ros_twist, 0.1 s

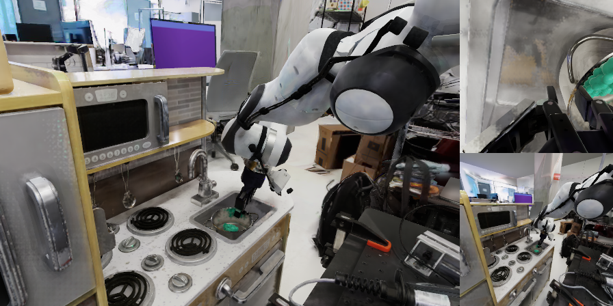R 700 -223 -15, 20 17 -97, -32 94 10, 28. Camera 231 396 492, 60 -71 -36, -75 -66 4

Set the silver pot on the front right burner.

twist: {linear: {x: 0.001, y: 0.004, z: 0.001}, angular: {x: 0.00, y: 0.00, z: 0.00}}
gripper: {position: 0.028}
